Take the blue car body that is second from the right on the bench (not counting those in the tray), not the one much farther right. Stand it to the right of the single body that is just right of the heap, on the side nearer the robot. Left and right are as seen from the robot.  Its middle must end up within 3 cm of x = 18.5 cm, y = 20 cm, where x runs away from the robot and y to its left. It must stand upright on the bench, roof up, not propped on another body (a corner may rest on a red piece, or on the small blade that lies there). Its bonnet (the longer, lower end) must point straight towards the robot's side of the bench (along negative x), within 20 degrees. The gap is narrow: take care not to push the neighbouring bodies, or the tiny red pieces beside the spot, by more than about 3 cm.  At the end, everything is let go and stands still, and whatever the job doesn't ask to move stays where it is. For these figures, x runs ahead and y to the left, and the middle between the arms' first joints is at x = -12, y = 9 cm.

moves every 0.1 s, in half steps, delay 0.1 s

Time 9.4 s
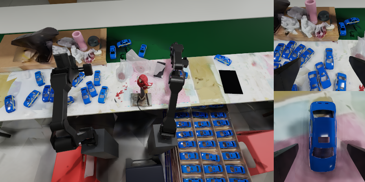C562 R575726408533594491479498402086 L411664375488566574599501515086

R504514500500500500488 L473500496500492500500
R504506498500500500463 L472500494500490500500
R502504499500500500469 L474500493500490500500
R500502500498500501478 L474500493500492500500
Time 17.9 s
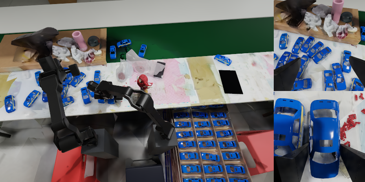C562 R450726359503594533600498496048 L392663369473566570593500536086

R502508499
R500506500
R500504500500500500514
R500502500500500500513
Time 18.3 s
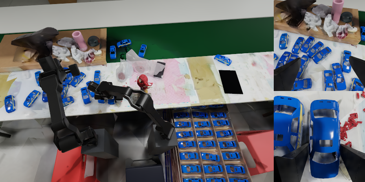C562 R450727359503594533600498496049 L392663369473566570593500536086

R500502500500500500510
hold
hold
hold
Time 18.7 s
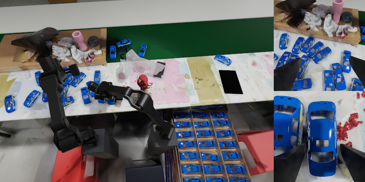C562 R450728359503594533600499496060 L392663369473566570593500536086

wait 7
R500486500
R500474500
R500480500
R500480500
R502478499
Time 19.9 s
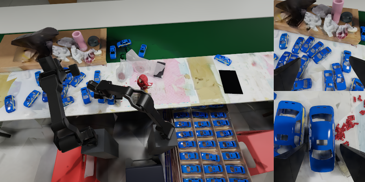C562 R450724359503594533600499496060 L392663369473566570593500536086

R499470498
R499472498
R501472497500500500526
R499470494500500500526
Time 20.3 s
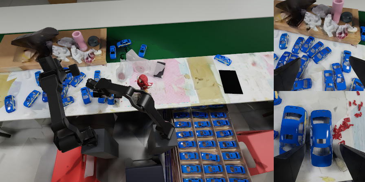C562 R450719359503594533600498496066 L392663369473566570593500536086

R501470493500500500514
R501470493
R501472493
R500472491
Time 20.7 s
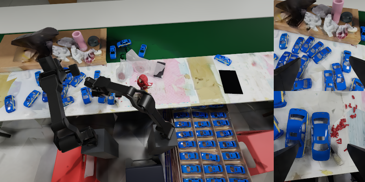C562 R450713357503594533600498496086 L392663369473566570593500536086

R500472491
R500480496
R499490498
hold
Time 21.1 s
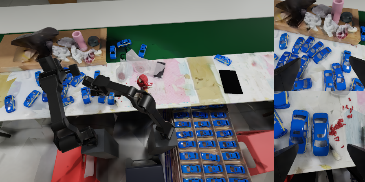C562 R450708356503594533600499496086 L392663369473566570593500536086

hold
hold
hold
hold
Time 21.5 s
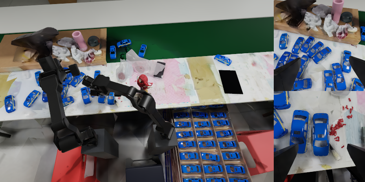C562 R450708356503594533600499496086 L392663369473566570593500536086

hold
hold
hold
hold
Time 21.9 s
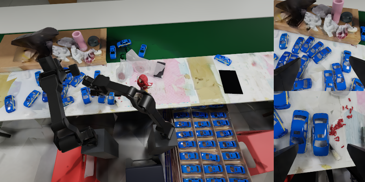C562 R450708356503594533600499496086 L392663369473566570593500536086

hold
hold
hold
hold
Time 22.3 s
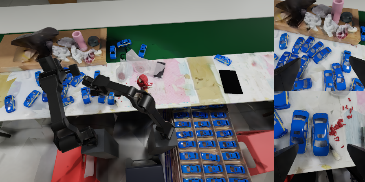C562 R450708356503594533600498496086 L392663369473566570593500536086

done
